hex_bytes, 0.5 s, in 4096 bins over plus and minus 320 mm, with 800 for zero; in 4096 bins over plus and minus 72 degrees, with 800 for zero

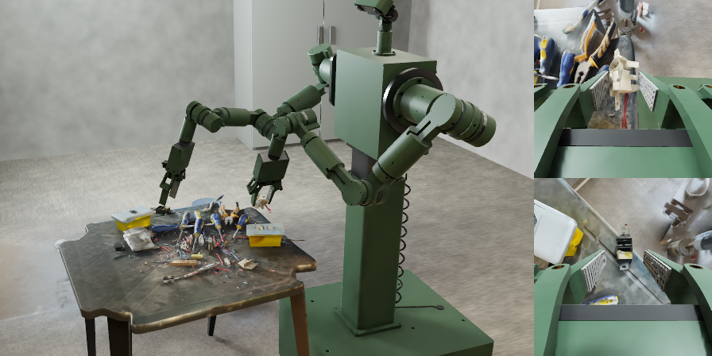R -342 803 1998, -32 94 12, 34 0 94, 59. L -20 778 1917, -19 87 46, 93 1 37, 46. Camera 860, 0 34 94, 100 0 0

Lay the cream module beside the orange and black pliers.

8047FF85C8088017F35807C38028728047FF802885
